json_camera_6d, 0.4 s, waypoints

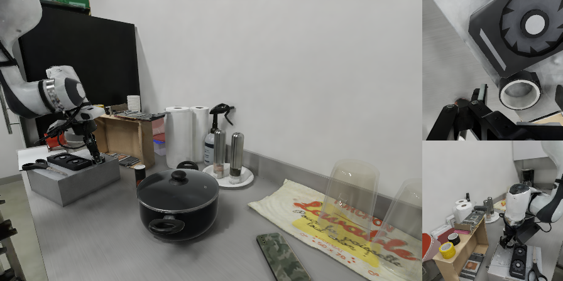R -439 71 813, 15 90 40, -52 -27 81, 75. Camera 441, 3 -95 -30
{"arm": {"position": [-0.439, 0.071, 0.813], "rotation": [-0.841, 0.328, -0.430, -0.520, -0.273, 0.809], "gripper": 0.075}}

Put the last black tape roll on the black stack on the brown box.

{"arm": {"position": [-0.439, 0.071, 0.812], "rotation": [-0.841, 0.327, -0.431, -0.520, -0.272, 0.809], "gripper": 0.036}}
